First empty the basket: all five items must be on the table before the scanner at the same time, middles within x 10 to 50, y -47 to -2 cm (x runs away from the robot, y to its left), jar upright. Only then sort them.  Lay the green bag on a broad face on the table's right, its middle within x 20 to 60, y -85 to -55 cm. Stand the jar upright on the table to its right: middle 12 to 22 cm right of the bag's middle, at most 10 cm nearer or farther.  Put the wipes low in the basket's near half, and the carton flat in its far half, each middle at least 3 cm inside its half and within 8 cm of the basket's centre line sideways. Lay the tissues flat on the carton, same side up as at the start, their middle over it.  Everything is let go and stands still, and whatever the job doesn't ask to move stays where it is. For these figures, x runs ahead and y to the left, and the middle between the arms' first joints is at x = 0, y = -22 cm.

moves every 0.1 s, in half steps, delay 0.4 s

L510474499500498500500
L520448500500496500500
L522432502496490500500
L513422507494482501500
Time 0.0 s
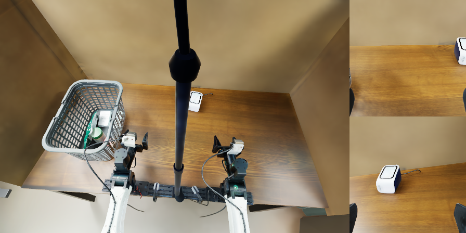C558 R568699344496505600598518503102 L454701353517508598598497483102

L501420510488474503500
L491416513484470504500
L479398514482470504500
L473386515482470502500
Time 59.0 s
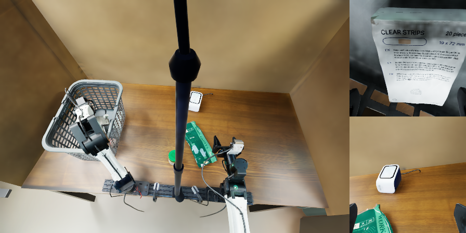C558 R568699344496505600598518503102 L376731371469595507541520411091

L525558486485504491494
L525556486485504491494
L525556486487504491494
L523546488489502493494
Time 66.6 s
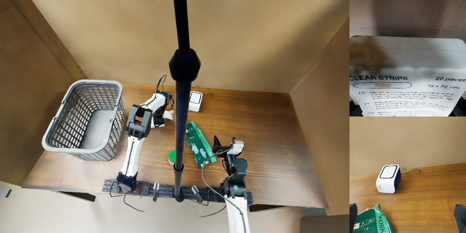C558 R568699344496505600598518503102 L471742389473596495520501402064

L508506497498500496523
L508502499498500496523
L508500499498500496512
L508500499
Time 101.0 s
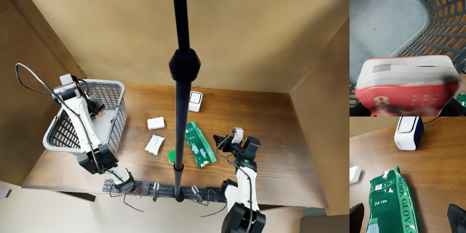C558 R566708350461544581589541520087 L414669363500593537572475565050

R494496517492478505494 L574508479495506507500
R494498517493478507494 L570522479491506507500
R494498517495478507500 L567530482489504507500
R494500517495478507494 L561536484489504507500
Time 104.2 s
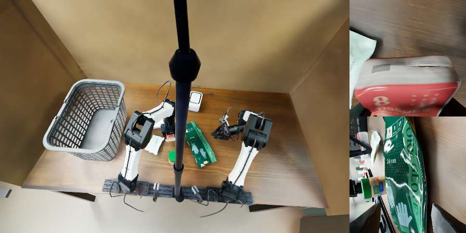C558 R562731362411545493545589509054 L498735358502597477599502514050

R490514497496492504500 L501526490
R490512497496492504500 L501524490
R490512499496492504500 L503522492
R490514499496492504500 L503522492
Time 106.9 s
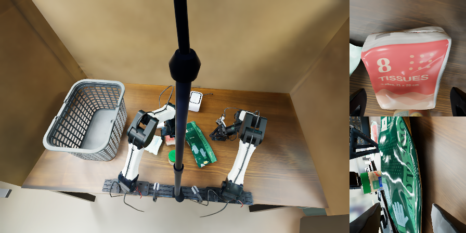C558 R560735361410541483540591507054 L498740355500596473599503511080

L435466512534524501500
L443466513532524501507
L447472515532522499507
L445468511532522499500
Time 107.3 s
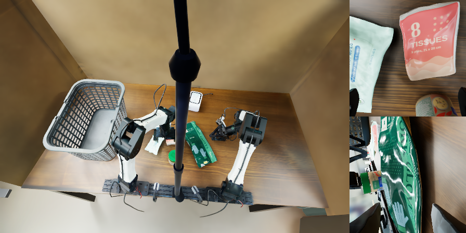C558 R560735361410541483540591507054 L489733353502600493600497497094

L453464513530518499500
L461468512524516500500
L467472509520512502500
L471474509518510500500
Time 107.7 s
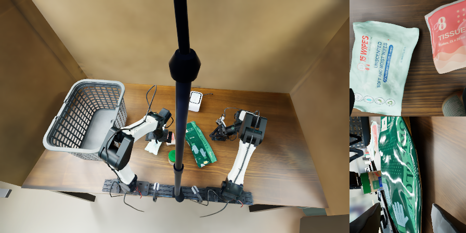C558 R560735361410541483540591507054 L481731352504600507599498485101

L473474511518508500500
L473474511518506500500
L475474510518506500500
L477476510516506498500
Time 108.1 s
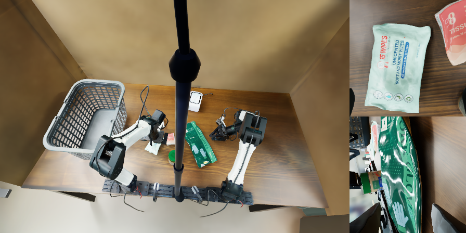C558 R560735361410541483540591507054 L476728352505599516597499478101

L483478512512504499500
L487482511510502499500
L491482511508500499500
L491482511508498499500
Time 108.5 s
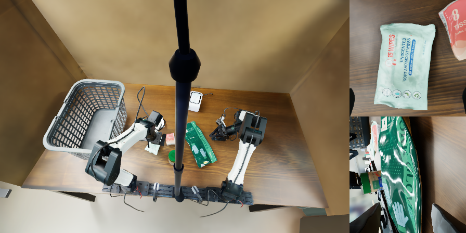C558 R560735361410541483540591507054 L474727351506598521596500474101

L491482513508498499500
L493484511508498499500
L495488509
L499492506
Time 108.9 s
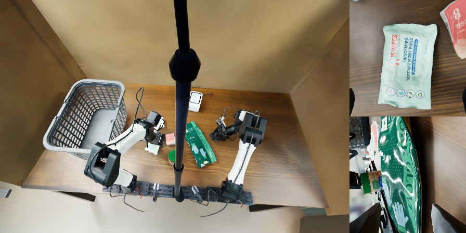C558 R560735361410541483540591507054 L473726351506597522596500472101

L498496504
L500498504
hold
hold
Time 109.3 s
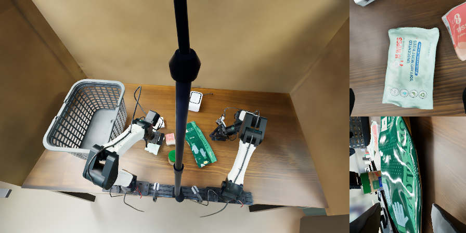C558 R560735361410541483540591507054 L472725352506597524596500473101

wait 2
R481508494 L504518500
R463516489 L506538497500502500500
R442522479 L507566485496504502500
R435516476496504502500 L504582474490506503500
R448506481496504502500 L501576470488506505500
R454502482 L501566470488506505500
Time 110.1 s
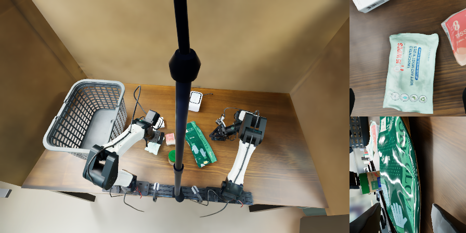C558 R559737362411541483541591509054 L472725354508596528596500473101

R460504480 L504558476490504503500
R464502479 L502554478490504505500
R470502477495498494500 L502550476488504505500
R476502476495498494500 L502544476488504505500
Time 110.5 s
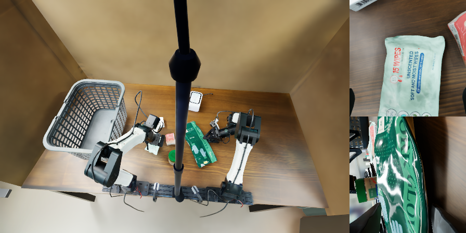C558 R550739360409539485538592508052 L473733354508595530596500473101

R480502478495496494500 L502542478490504503500
R482502480495496494500 L502540478490504503500
R482502480497496494500 L500540476490504503500
R486504479499496494500 L500536476490504503500
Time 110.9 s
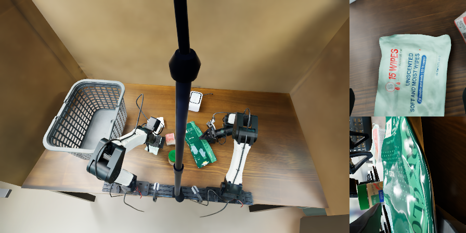C558 R544739360408538486537593507052 L473738354508595529596500472101

R488504479497496494495 L500532474490504503495
R492504481497496492495 L500530476490504505495
R494502480497496492494 L502528476490504503494
R498500482499496494494 L502526478490504503494
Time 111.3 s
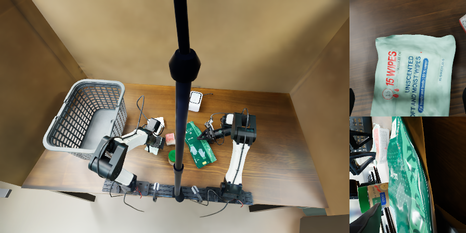C558 R541739359408537485537593506052 L473741354508595530596500472101

R500500484499496494494 L500524476490504503494
R501498486501498494494 L500522478490504503494
R501496488502498496494 L502522478490504503494
R501494490500498496494 L502522478490504503494
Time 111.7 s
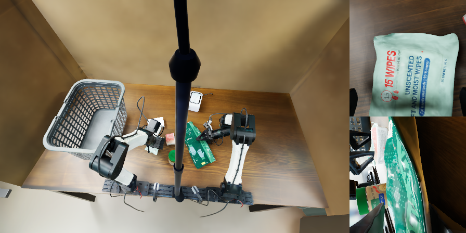C558 R540740358409538485538593506045 L473743354508595529596500472094

R500492498502500498494 L502518480492504503494
R500490500502500500494 L503510488496502500494
R498490504502502502494 L501504494498502500494
R499494506502502502494 L502502496498500500494
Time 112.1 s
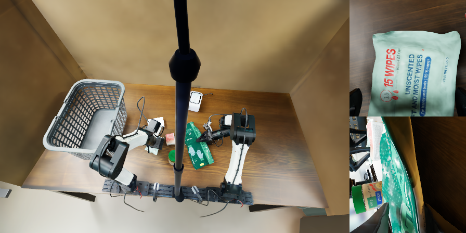C558 R540741357410540483540592506035 L473744353508596528596501472086

R498494504502502502494 L502500498498500500494
R498496504502502502494 L502500500498500500494
R498496504502502502494 L500500500498500500494
R498498502500502502495 L500500500500500500495
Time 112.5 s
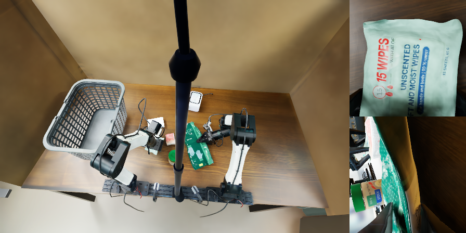C558 R540741356411541482541591506028 L473745352507596526596501471078

R498498502500502502507 L500500500500500500507
hold
R501490506 L505476512504500498500
R501482508502500502500 L510454523506500497500
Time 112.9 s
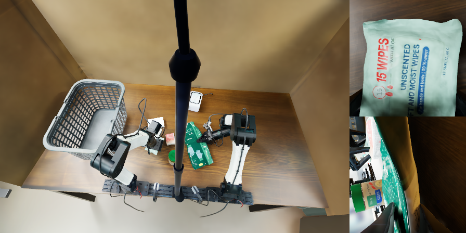C558 R540740356411542483541591507025 L473745351507596526596501471075

R501474508 L513434527508500495500
R501470510 L515418535513500493500
R505468512 L515402533517500492500
R509468513506502501500 L511394531517500492500
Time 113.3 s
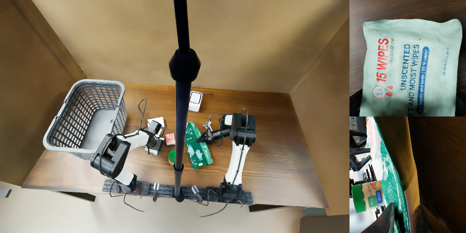C558 R540740356410541483540591506025 L472745351506597524596501471075

R520474516506506499500 L507388529517498492500
R528478519506510499500 L501384530520498494500
R526484516504510500500 L501406530520498494500
R532488515502512500500 L495406529520496494500
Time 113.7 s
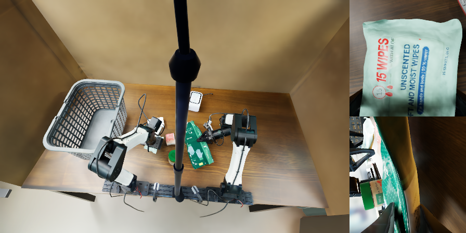C558 R539736355410540482540592505025 L472737350505598521596502471075

R533490513500514500500 L484402524516496496500
R533492511500514500500 L482402524518496496500
R535492511500514500500 L477394530522494498500
R535494509498514500500 L470392525520494500500
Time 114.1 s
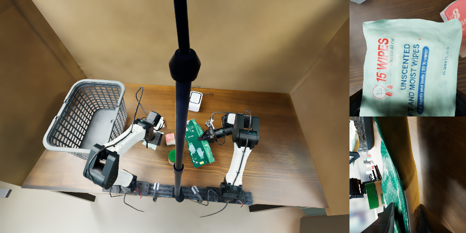C558 R541733357410541486540591506025 L472724351506597523596501471075

R537496509498516502500 L464388527522492500500
R537496509498516502500 L460386528524492500500
R537498509498516500500 L458386524522492502500
R535496509500516500500 L456388522522492504500
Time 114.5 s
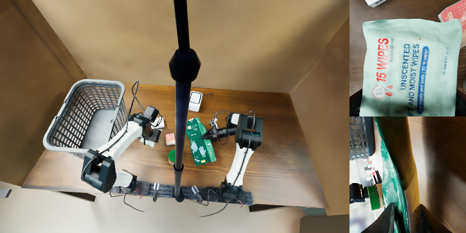C558 R546732358409541492541591504025 L470713351505597523596502471075

R529498507500514500500 L464408522520494502500
R529498507498514500500 L460410518520492504500
R531498507498514500500 L453406515518492504500
R535498509498516500500 L447398517521492506500
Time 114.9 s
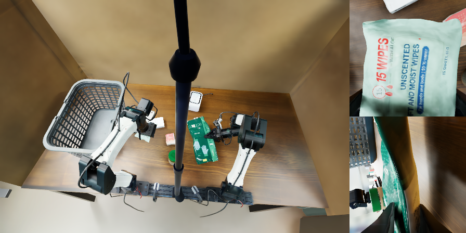C558 R551732360409540499540591500025 L465700352503597526597504475075

R531498507500512500500 L455416516518494504500
R531498507498514502500 L453424515517494506500
R533500509500514502500 L445424513515492507500
R537500509500516500500 L437414514515492507500
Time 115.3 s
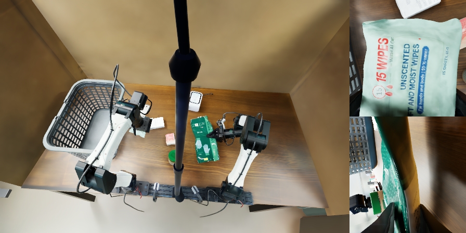C558 R555731361409541505541591498025 L460687353500595530597507478075

R531500507498514500500 L447426513515494507500
R533498507498516500500 L441436514515496507500
R541498510498518500500 L429444511515496507500
R547498512498522502500 L419442510515496507500
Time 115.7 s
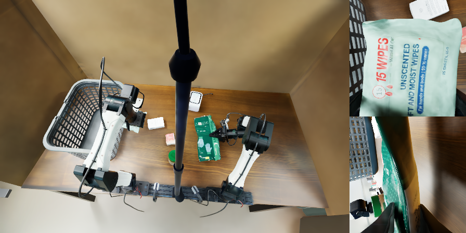C558 R559731362409541510540591495025 L453677354498594534598509482075

R553498513498524502500 L416450506513498505500
R553498513498524502500 L416460506512500503500
R553498513498524502500 L416470504510502503500
R553496513498526502500 L418480502508504501500
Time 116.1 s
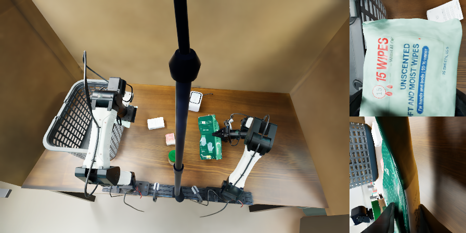C558 R564731363410541517540591492025 L443669356493593537598513487075

R553496511498526502500 L420488502506506499500
R553496511496526502500 L420492502504506500500
R553498511496526502500 L428510503504504498500
R553498511496526504500 L438526500502504496500
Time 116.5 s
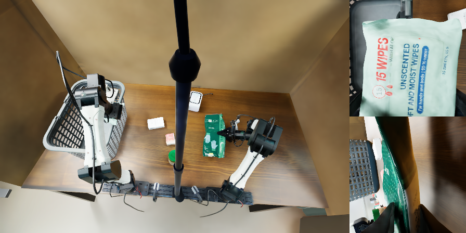C558 R572731365413541528539591488025 L428666357490592538599514492075

R553498509494526505500 L442538498502502496500
R553498509494526505500 L453558494497502494500
R553496509496526504500 L459568494497500492500
R553496509497526506500 L467572493497498492500
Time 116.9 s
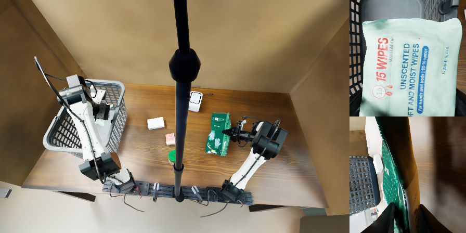C558 R580731368418541539538591484025 L414668357491593535599512494075

R553498509495526507500 L471572493499496494500
R553498509495526507500 L475574492499496494500
R553498509495526507500 L477572488499494494500
R555498509495526507500 L479570488501494494500
